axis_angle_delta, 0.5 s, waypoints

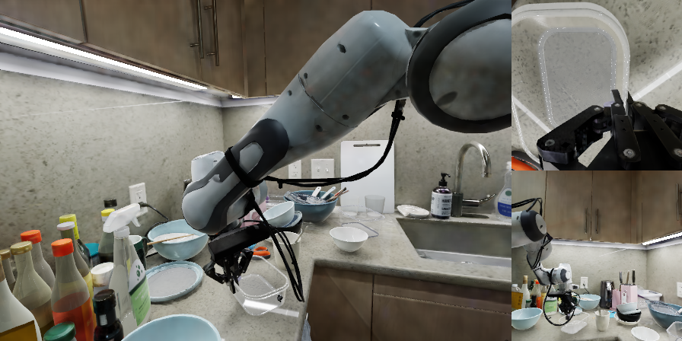R 678 179 196, -1 -14 -99, 12 98 -14, 7. Camera 172 470 585, 79 -59 -16, -60 -80 -4

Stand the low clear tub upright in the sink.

position: -7.9 -1.7 4.2; rotation: 0.02 0.25 -0.97 1.5; gripper: 0.0
